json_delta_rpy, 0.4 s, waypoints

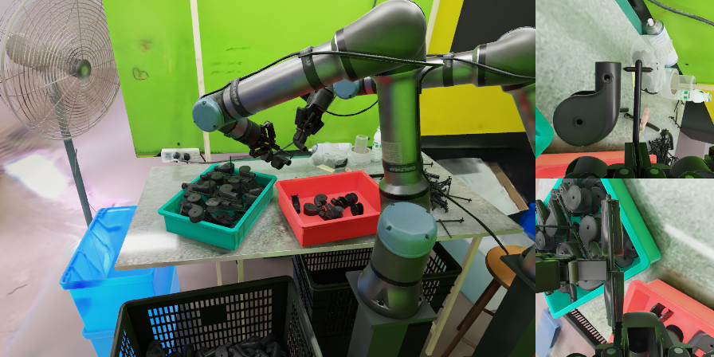R 487 353 225, -29 49 -82, 41 -71 -58, 26. L 491 438 196, 41 -71 -57, 29 -49 82, 5. Camera -499 608 644, 86 -13 -50, -14 -99 1

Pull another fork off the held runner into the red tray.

{"right": {"position": {"x": -44.6, "y": -44.6, "z": -70.0}, "rotation": {"roll": -11.9, "pitch": 4.2, "yaw": -13.5}, "grip": 0.00}, "left": {"position": {"x": 0.0, "y": 0.3, "z": -0.2}, "rotation": {"roll": 18.5, "pitch": -20.8, "yaw": -22.9}, "grip": 0.00}}
